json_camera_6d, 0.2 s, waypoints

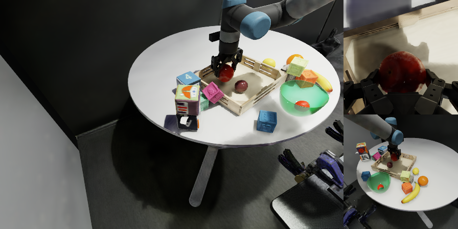R 239 -189 851, 10 69 72, 92 -34 20, 73. Camera 561, -10 -69 -72
{"arm": {"position": [0.239, -0.189, 0.851], "rotation": [-0.379, -0.644, 0.664, 0.921, -0.336, 0.199], "gripper": 0.073}}

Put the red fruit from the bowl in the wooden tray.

{"arm": {"position": [0.240, -0.186, 0.854], "rotation": [-0.379, -0.644, 0.665, 0.921, -0.336, 0.199], "gripper": 0.085}}
